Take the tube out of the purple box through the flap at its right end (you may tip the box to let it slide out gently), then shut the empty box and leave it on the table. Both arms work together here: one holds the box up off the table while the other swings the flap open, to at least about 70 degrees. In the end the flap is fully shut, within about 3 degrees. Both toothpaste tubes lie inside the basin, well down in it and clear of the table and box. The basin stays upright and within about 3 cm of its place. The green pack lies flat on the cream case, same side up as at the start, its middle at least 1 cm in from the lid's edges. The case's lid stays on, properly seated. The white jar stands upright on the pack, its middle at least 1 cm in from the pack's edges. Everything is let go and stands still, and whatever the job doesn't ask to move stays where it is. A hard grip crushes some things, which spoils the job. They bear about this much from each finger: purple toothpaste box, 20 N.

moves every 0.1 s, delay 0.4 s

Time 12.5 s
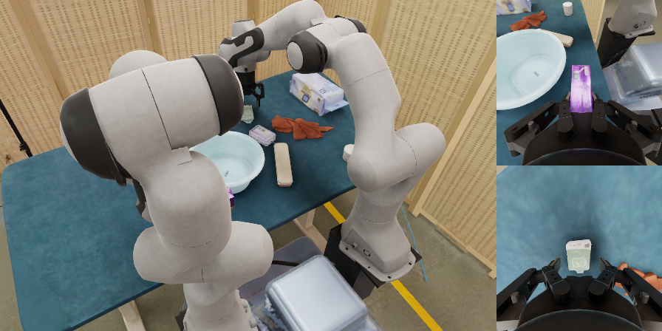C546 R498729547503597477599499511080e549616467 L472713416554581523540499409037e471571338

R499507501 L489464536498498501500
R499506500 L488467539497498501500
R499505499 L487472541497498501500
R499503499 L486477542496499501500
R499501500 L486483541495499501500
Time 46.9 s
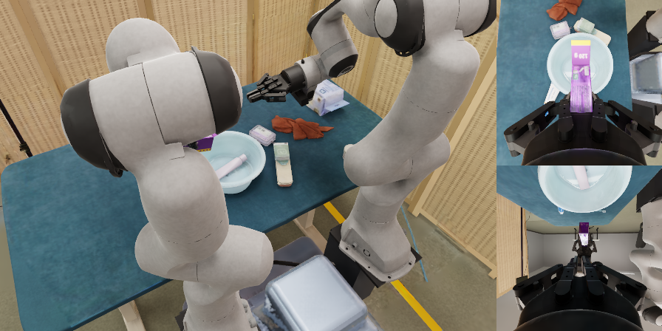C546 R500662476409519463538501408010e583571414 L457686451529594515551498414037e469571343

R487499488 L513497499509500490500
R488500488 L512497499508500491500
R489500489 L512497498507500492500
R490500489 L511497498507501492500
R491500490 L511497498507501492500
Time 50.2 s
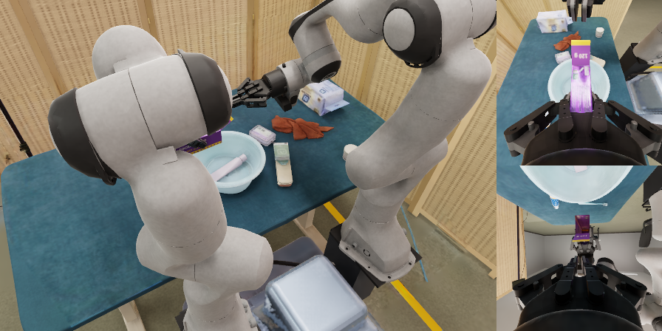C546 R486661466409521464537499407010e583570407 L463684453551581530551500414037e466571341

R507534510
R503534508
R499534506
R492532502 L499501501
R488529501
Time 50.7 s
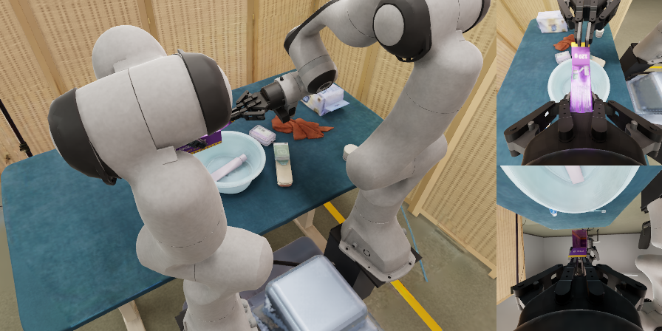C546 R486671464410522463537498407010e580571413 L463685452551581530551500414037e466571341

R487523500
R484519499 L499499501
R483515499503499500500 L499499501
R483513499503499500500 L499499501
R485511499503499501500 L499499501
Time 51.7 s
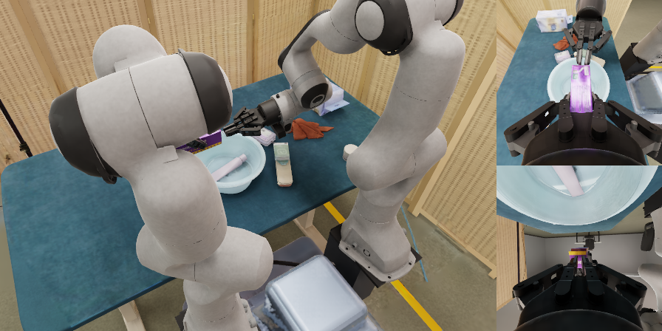C546 R483684462409522465535498407010e574573423 L463685452551581529551500414037e467571341

R489506500502498501500
R490506501502498501500
R490506501502498501500
R490506501502498501500
R491505501502498501500
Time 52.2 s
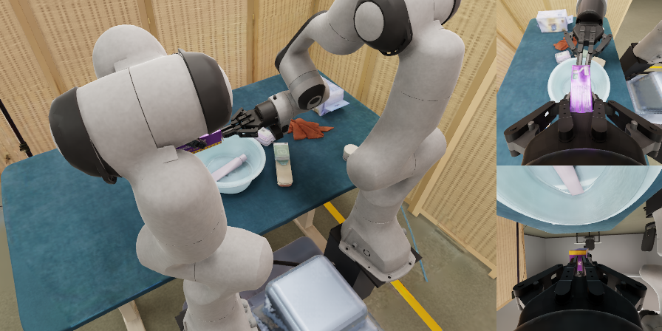C546 R481684462409522465535498406010e573573423 L463685453551581530551500414037e467571341

R494505502
R496504502 L503500500
R498503501 L505498500
L506497500
L506497500
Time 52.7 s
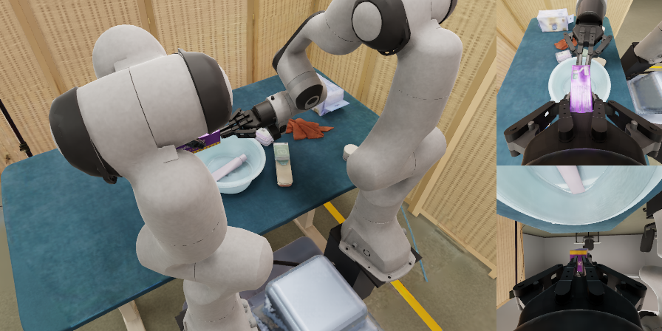C546 R479685461409522464536499407010e573574424 L462685453550581530551500414037e467571341

L506497500
L506497500
L506497500
L506497500
L506497500
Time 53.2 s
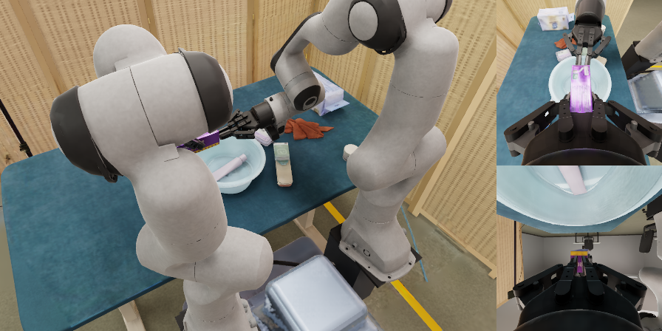C546 R478686462409522464537500407010e572575426 L461686453550581530551500414037e467571341

L506497500
L506497500
L506497500
R513497505501500499540 L506482498500502499500
R525495509501500498540 L506467496500504499500
R536493513502500497540 L506453494500505499500
R535493508502498496540 L501456495
R543493507503498494540 L493459483501501500500
R551492507504497491533 L488467470500500501500
R559492508505497489520 L486470460499501501500
R549489504503499490508 L487478466
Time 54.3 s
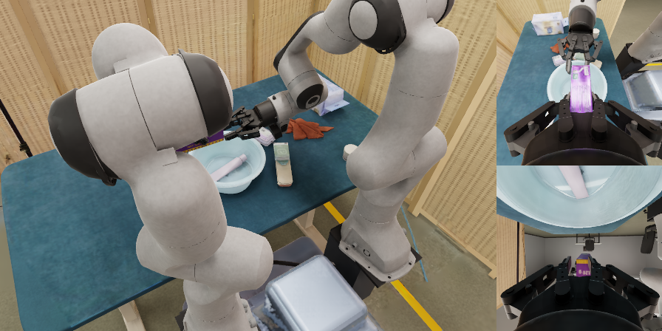C546 R481687465409523465536500407043e572574426 L465679453553581526545499411037e467571339

R551490502503500490500 L489497462500499502500
R554493498503499488500 L492516458500500502500
R561496498504499486500 L493530451499501502500
R550494497502500489500 L494526459
R551494497502500490500 L492530463501501502500
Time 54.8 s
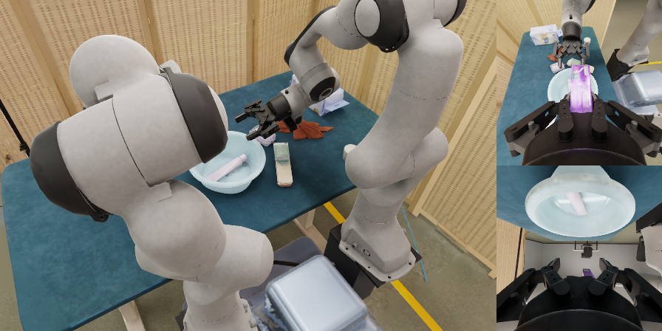C546 R494689471412533464539503408082e576574424 L465666447555580524540500408037e466572327

R553496496502500489500 L491534466502502502500
R559499497503500487500 L490541466502502503500
R550497495502501489500 L490535473502501503500
R551496495502501489500 L490539475502501503500
R553498494503500488500 L489542477502502503500
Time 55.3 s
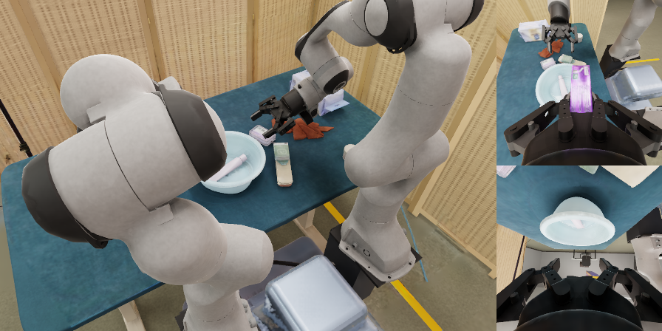C546 R507690474418545465541504409082e580572420 L466672436556580520536497407037e466573320

R558500495504500486500 L489549476502503503500
R548497494502501489500 L489542481501501503500
R549498494502501489500 L490547484500501503500
R552500493503501488500 L490550487500502503500
R558502495504501487500 L491557488500503503500
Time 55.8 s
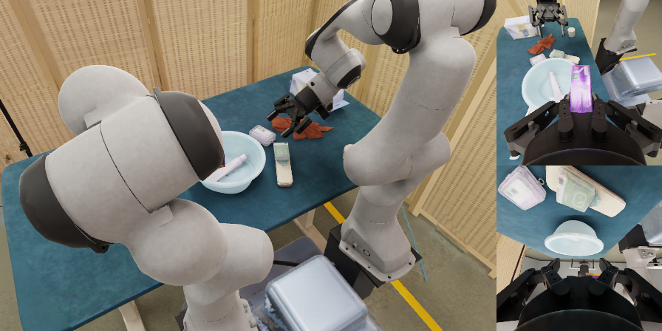C546 R521694477424556466543504410082e583571417 L466684428558580518531499405037e465574320

R548499492502502489500 L491549490
R549499492502502489500 L490552491498501503500
R551501492503501488500 L489553492498501503500
R557504494504501486500 L489558491499502503500
R546500492503502489500 L486548492498501504500
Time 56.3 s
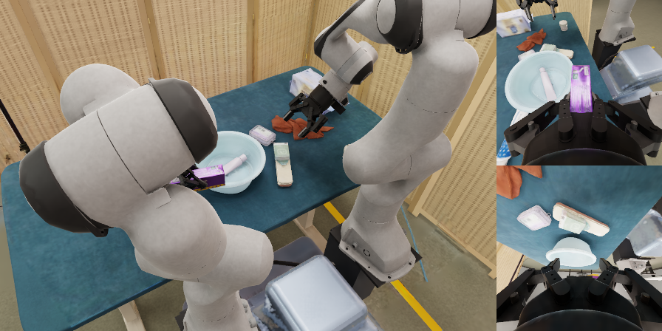C546 R535697480432567469546505411082e585571415 L466697423558580516525501403037e463573326

R547501491503502489500 L484547493497501505500
R549502491503502488500 L482544496498501505500
R556505492504502487500 L483545497499501505500
R545501490503502490500 L483537495498501505500
R546502490503502490500 L483533494497500504500
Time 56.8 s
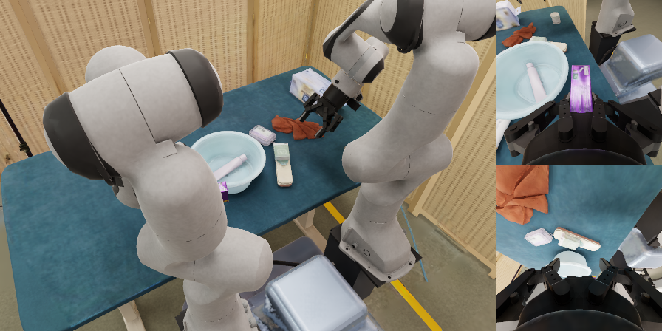C546 R549701483441576472547504412082e586571414 L468711420560579513520501402037e465571344

R548504491504501488500 L485528495497500503500
R554507492505501487500 L487526497498499502500
R544504490503502490500 L488521496498499503500
R545506489503502490500 L488521495498498503500
R547509490503501489500 L488520495498498503500
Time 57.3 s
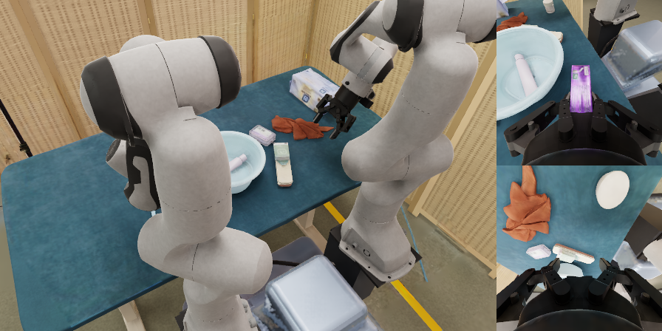C546 R561704486449583475548504413082e587571414 L467721420559580511517501402037e469573359

R550512491504501488500 L488520495498498502500
R543510490503501490500 L487519495498498502500
R537512489502501491500 L487516494498498502500
R532514488501501492500 L486514494498498502500
R529514488501500492500 L486511494499497502500
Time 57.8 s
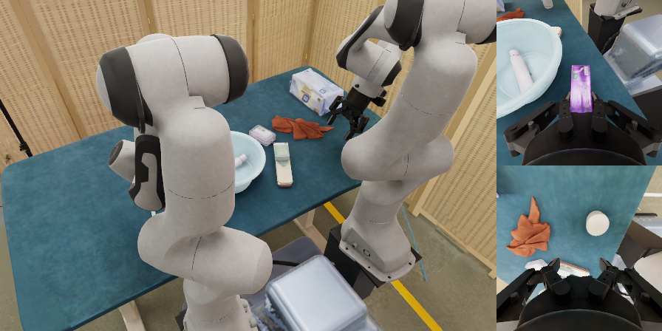C546 R576708488461590481550504413082e588571414 L467725420559580511516501401037e472575367

R527514488501500493500 L487510495499497502500
R525511487500500494500 L487509495499497502500
R524509487500500494500 L488509494499498502500
R523507487500500495500 L491507496
R522506487501501495500 L494505498
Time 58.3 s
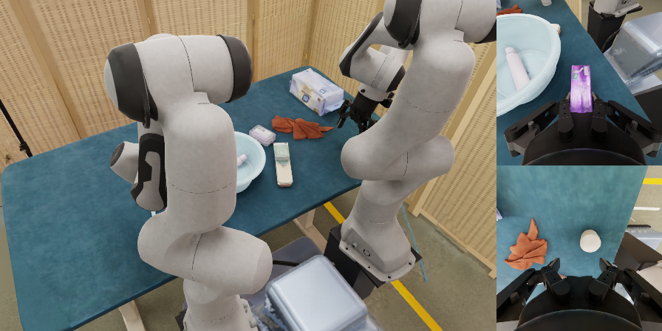C546 R585713490470594486550503413082e589571416 L467728420559580510516500401037e473576371

R521505487501501495500 L498502500
R520505487500501496500
R518503486500500497500
R516501486
R515499486
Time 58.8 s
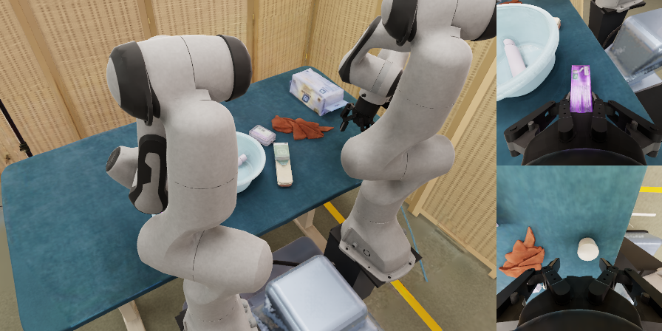C546 R589717490474596487551502414082e589572419 L464730419557581510518500402037e473577373

R514498486
R514498486
R512497488
R507496491
R501494495
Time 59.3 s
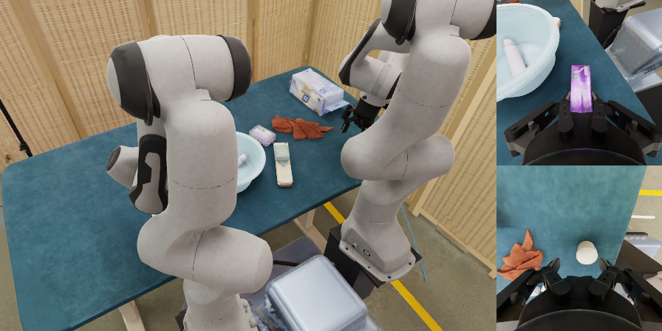C546 R590719490476596488551502414082e589572420 L464730419557581510518500402037e473577373

R498493498
R497494500
R497496500
R498499500
hold
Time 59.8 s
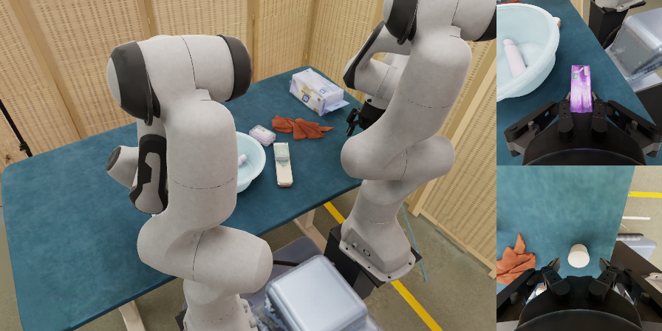C546 R594719487477596487551500414082e590572419 L464730419557581510518500402037e473577373

R499502500
R499502500
R499502501
R499502501
R499502501
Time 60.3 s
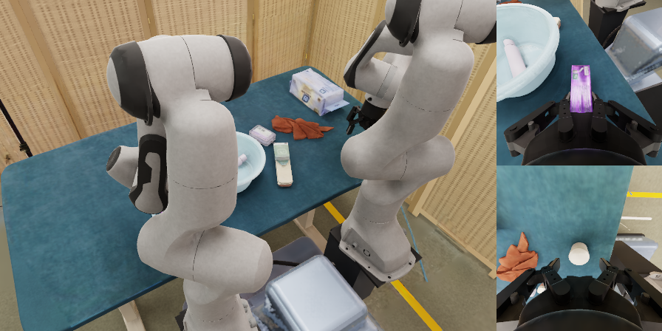C546 R594717487477597488551502414082e590571416 L464730419557581510518500402037e473577373

R499502501
R499502501
R499502501
R499502501
R499502501
R500502502
R500501502
R501500502
R501500503
R501499503
R501500502
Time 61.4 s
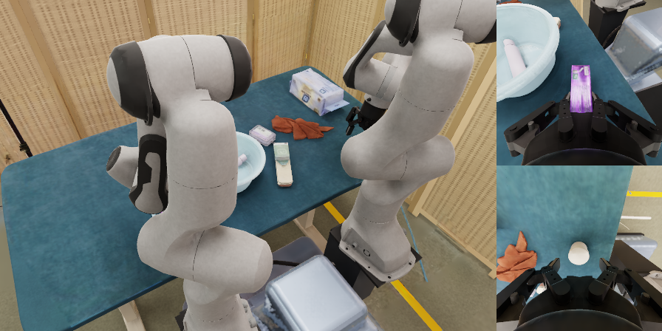C546 R593718486477596487551501414082e590571416 L464730419557581510518500402037e473577373

R500500501
hold
hold
hold
L500500500500500500529
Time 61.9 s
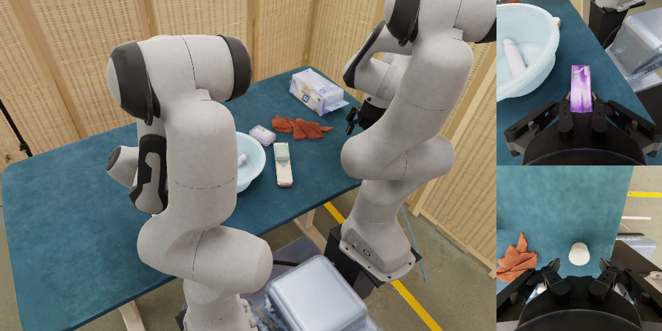C546 R593718487477597487551501414082e590571417 L464730419557581510518500402037e473577373

L500500500500500500529
L500500500500500500528
L501499500500500500515
hold
hold
hold
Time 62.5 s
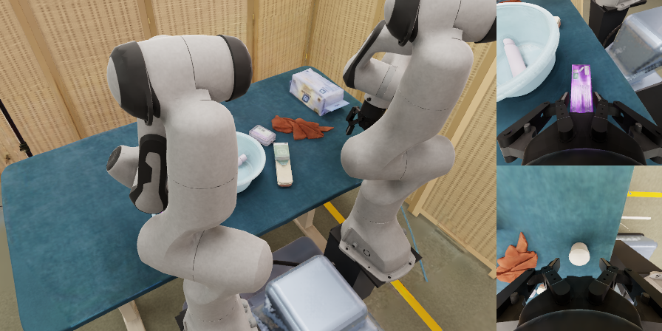C546 R593718487477597487551501414082e590571417 L463730419557582510518500402057e473577373

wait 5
R497508500 L495490498
R495516500499501500500 L489481497
R493524500 L483472496
R492529500 L480464497
R493530501 L477458505501499501500
R495528500 L475456512501499503500
R498522501 L478461514502500504500
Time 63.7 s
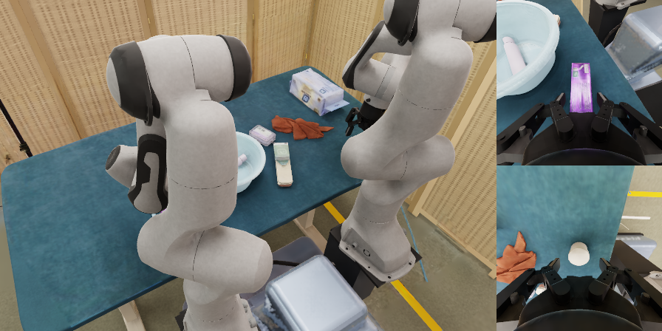C546 R593719486477596486551500414082e589572419 L462730418556582509518499402066e473577372

R500514503 L477468522501500507500
R501508504503498500500 L476475527500500509500
R501503506503499501500 L475480531499501511500
R501501506503499501500 L474485536498502512500
R501501505503499501500 L474489538498502513500
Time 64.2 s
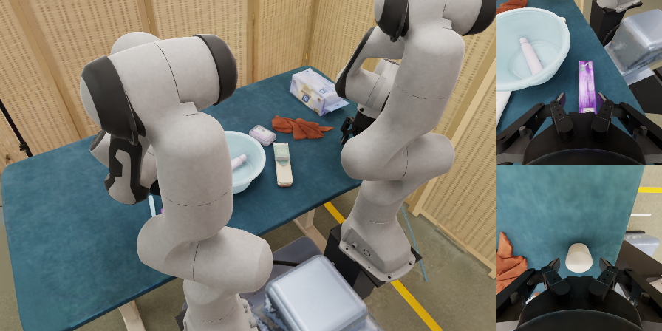C546 R590728484478596484549497413082e588574427 L453719422552585508518499402066e468574361

R501501505503499501500 L473493538497502513500
R501502503503499501500 L471499538495502514500
R501502502 L469503539494502515500
R501502500 L468506539493502516500
L468508541493502516500
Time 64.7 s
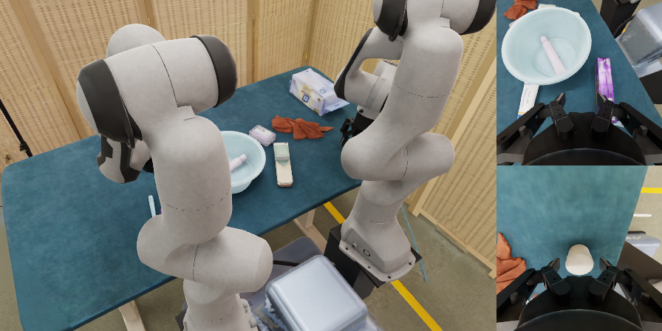C546 R590729485478596485549498413082e588574429 L445711435542590511519503402066e469573360

L468508542494502516500
L468508542494502516500
L467510542494502516500
L467510542494501515500
L469511539495501515500
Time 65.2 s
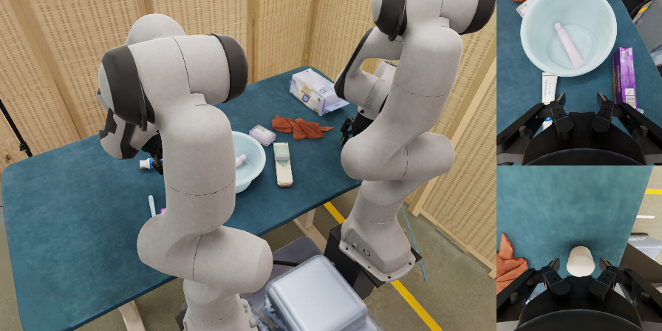C546 R590730486477596487550500413082e588575430 L437710451529595508518503402066e472576370

L473509530496501512500
L476512524496501511500
L478512518496501510500
L478512515497500509500
L480511513497500509500
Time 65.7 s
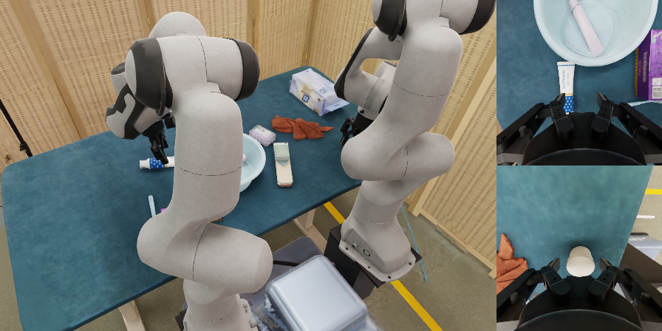C546 R590730486477596487550500413082e588575430 L431712465516599505516502401066e477582383

L481509511498500508500
L482507510498500507500
L483505509498500506500
L483504509498500506500
L483504509498500506500
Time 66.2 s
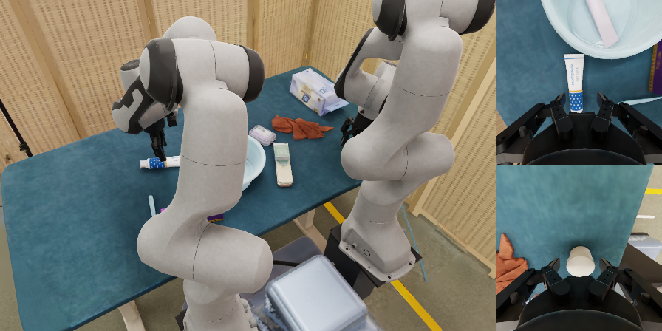C546 R590730486477596487550500413082e588575430 L427717473507600502515501401066e479589391

L483504507498500506500
L484503505498500505500
L485501503498500505500
L486499502499499504500
L487498501499499504500
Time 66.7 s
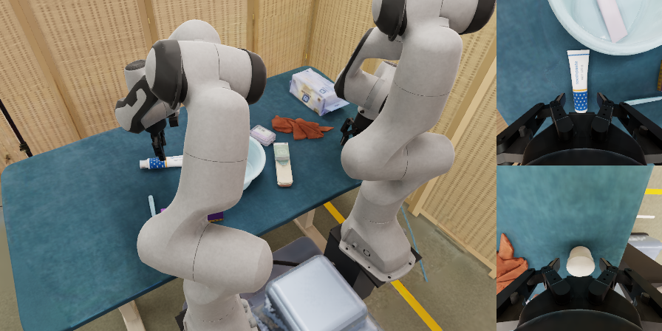C546 R590730486477596487550500413082e588575430 L426719476504600501514501401066e480592395

L487498501499499503500
L489498501
L492499501
L496500500
hold
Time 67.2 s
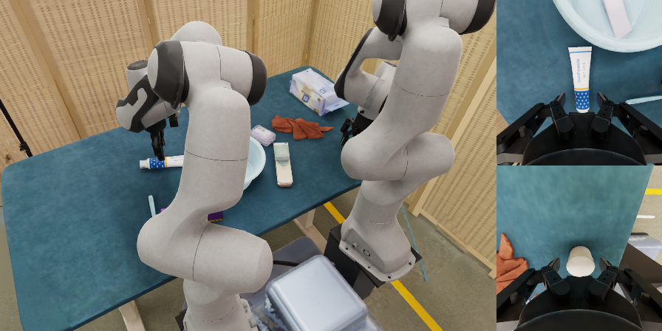C546 R590730486477596487550500413082e588575430 L424720477501600500515500401066e481593396

L502501500
L502501500
hold
hold
hold
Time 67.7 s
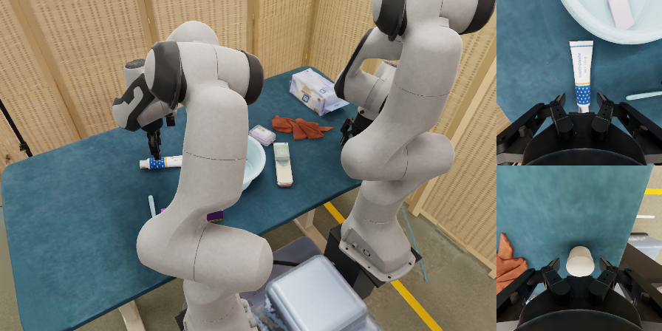C546 R590730486477596487550500413082e588575430 L422719477500600500515500401066e479593396

hold
R499499500500500500463
R499499500500500500463
R499499500500500500464
R500499500500500500480
R500500500500500500486
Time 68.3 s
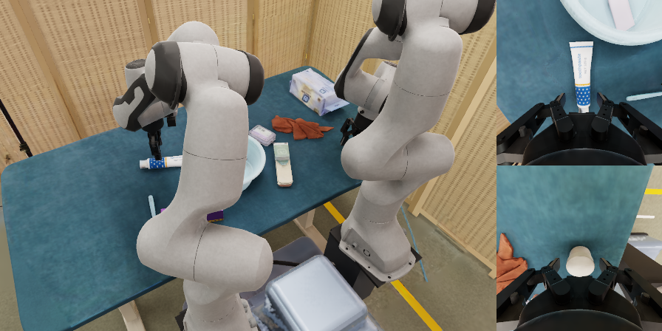C546 R590730486477596487550500413082e588575430 L422720477500600500515500401066e479593397

R500500500500500500486
R500500500500500500486
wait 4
R499485500 L504508498500499500500
R498470500 L509517497500498500500
R498469500 L509518497
R488465497 L508522497
R479465494 L506524498
R471466492 L504524499
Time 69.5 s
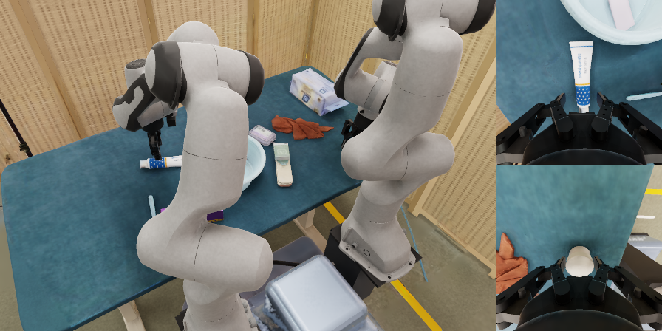C546 R590729486477596487550501414059e588574428 L422720477500600500515500401066e480593397

R463470492498500498490 L504525500502498499500
R459474492498500497490 L503525500503498499500
R458478492498500497490 L503525501503498498500
R472485493497500497490 L502519501503498498500
R472488493497500497490 L502513501503498498500
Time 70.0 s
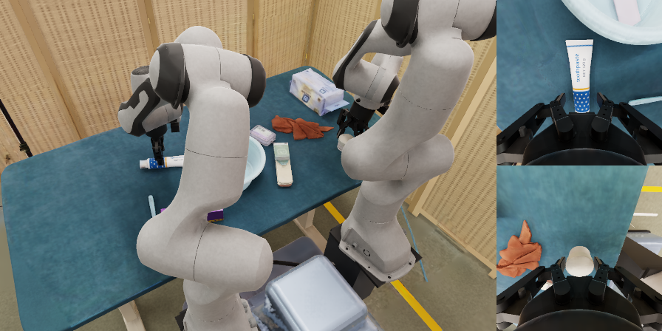C546 R583718487475596489550503414059e588571417 L423726476498600497515498401066e480596399

R471489494497501498490 L502507502503499498500
R464489495497501498490 L503504503503499497500
R471490496498501498490 L503503504503499497500
R466490497 L503503504503499497500
R463490499498502500490 L502503503503500498500
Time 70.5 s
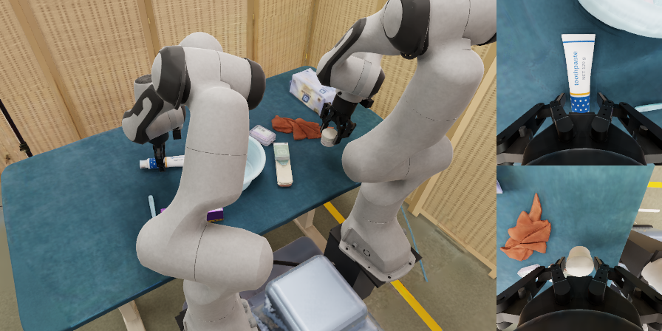C546 R568712486476596489551503414059e586570408 L423732475497600497517497401066e480599402

R456490500498503500490 L501502502
R466491502498503500490
R463493503498503500490
R461496504498503500490
R454498504498503500490
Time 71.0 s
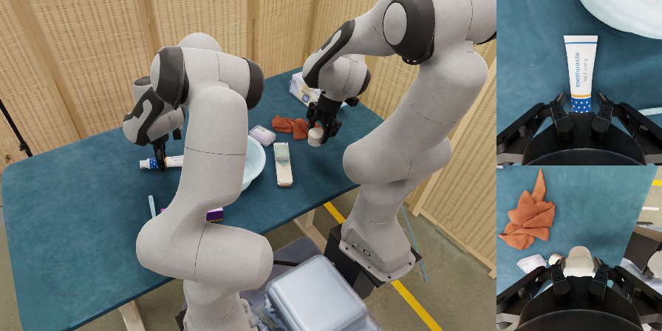C546 R555709484478597488552501415059e585570406 L424733476499600499518499402066e480599402

R464500505
R465509507
R469517508498502499490
R470521509498502499490
R471522508497502499490
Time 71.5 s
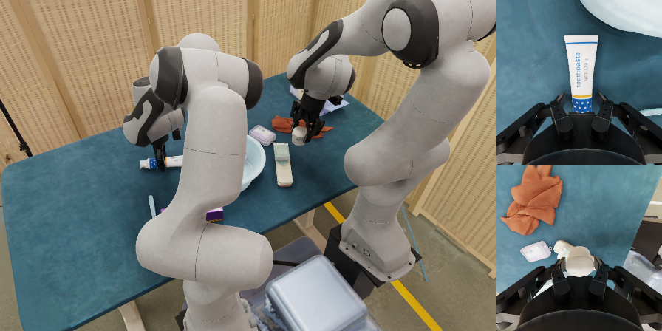C546 R541707483477597488552502415059e583570406 L424733476500600500517500402066e479599402

R478518509497503499490
R484518509497503499490
R490518509498503500490
R492518509498503500490
R493515508
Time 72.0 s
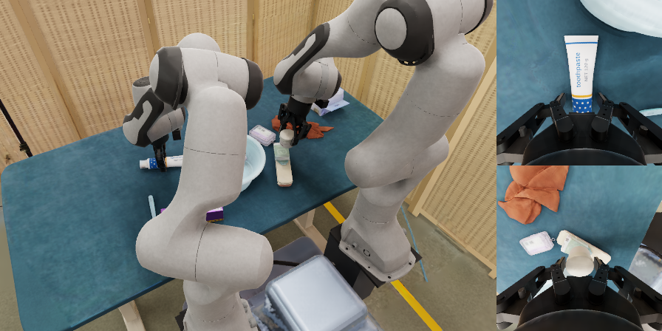C546 R531710482477597489552502415059e580571410 L424733476500600500517500402066e479599402

R494515507
R493514508
R493515508
R493516508
R493514508
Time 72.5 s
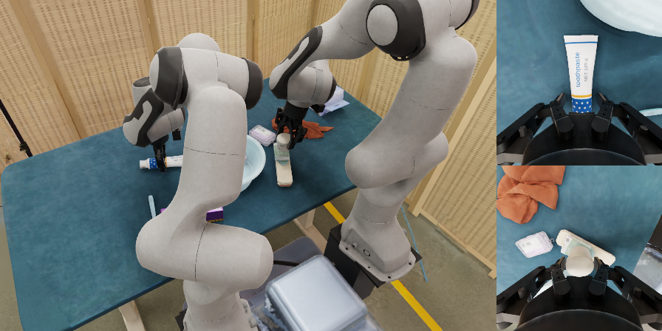C546 R530714483477597488551501414059e577571415 L424734476499600500517500402066e479599402

R493511508
R493509508
R493507508
R494506508
R494506508
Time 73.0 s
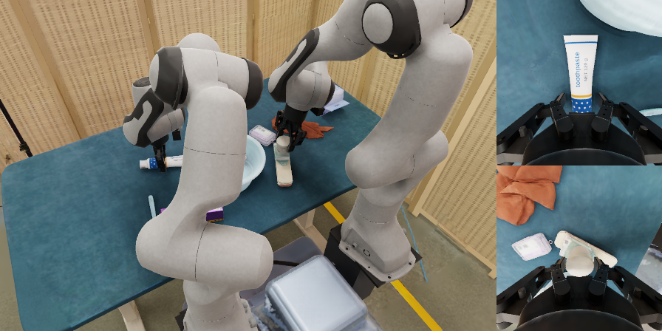C546 R530717483478597488550501413059e576572418 L424734476499600500517500402066e479599402

R494506507
R496506505
R498504503
hold
hold
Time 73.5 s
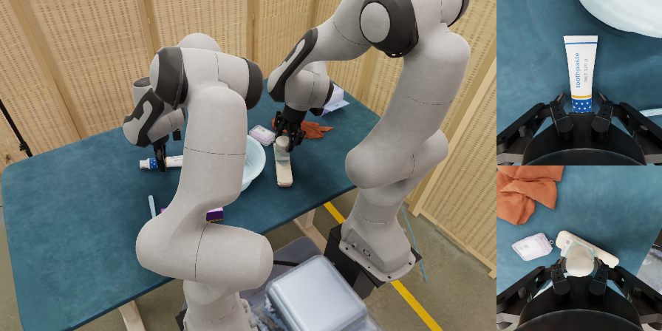C546 R529718484477597488550501413059e575572420 L424734476499600500517500402066e479599402

R502498499
R502498499
R502498499
R502498499
R502498499
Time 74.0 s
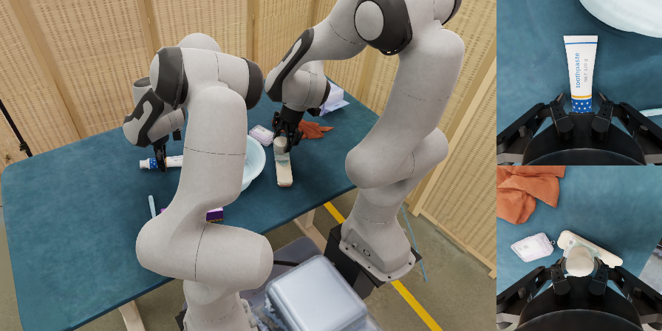C546 R528719485477596487550500414059e574573423 L424734476499600500517500402066e479599402

R502498499
R502498499
R502498499
R502498499500500500516 L501499500500500500460
R502498499500500500516 L501499500500500500460
R502498499500500500516 L501499500500500500461
R502498499500500500508 L500499500500500500477
R502498498 L500499500500500500488
R502499498 L500499500500500500488
R502499497 L500499500500500500488
R501500497
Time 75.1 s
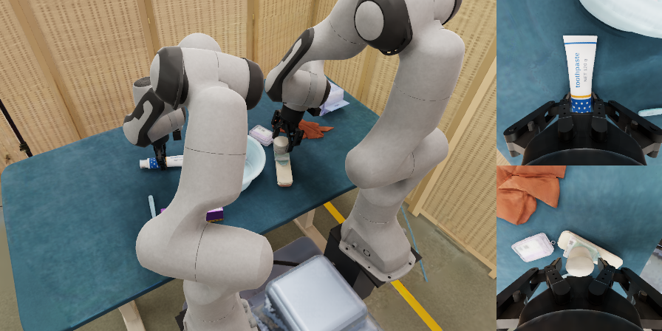C546 R528719485477596487550500414075e574573423 L424733476499600500517500401038e480599402

R501500498
hold
hold
R501492501 L491488503
R503484502 L481477506
